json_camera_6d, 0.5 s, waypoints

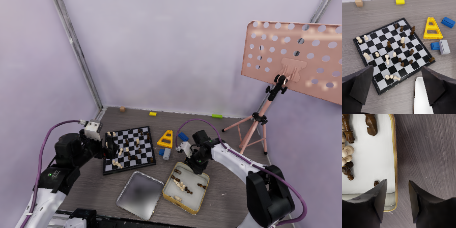R 132 281 803, -30 55 77, 48 -61 63, 40. L -275 128 683, 27 -36 89, 96 18 -22, 86. Camera 828, 3 -71 -71
{"right": {"position": [0.132, 0.281, 0.803], "rotation": [-0.820, -0.566, 0.082, 0.484, -0.610, 0.627], "gripper": 0.040}, "left": {"position": [-0.275, 0.128, 0.683], "rotation": [0.078, -0.916, -0.395, 0.959, 0.176, -0.220], "gripper": 0.086}}

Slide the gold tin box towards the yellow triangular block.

{"right": {"position": [0.120, 0.282, 0.810], "rotation": [-0.821, -0.571, 0.030, 0.453, -0.617, 0.643], "gripper": 0.040}, "left": {"position": [-0.275, 0.128, 0.683], "rotation": [0.078, -0.915, -0.395, 0.959, 0.177, -0.220], "gripper": 0.086}}
